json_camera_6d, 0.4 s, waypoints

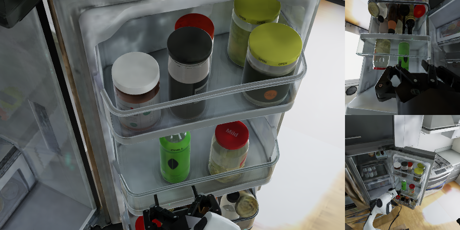R 5 156 982, -17 -43 89, -97 21 -8, 71. Camera 1329, 0 -56 -83
{"arm": {"position": [0.005, 0.156, 0.982], "rotation": [0.157, 0.879, 0.450, -0.974, 0.215, -0.079], "gripper": 0.071}}

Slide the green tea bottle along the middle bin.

{"arm": {"position": [0.012, 0.103, 0.962], "rotation": [0.029, 0.819, 0.573, -0.997, 0.064, -0.042], "gripper": 0.071}}
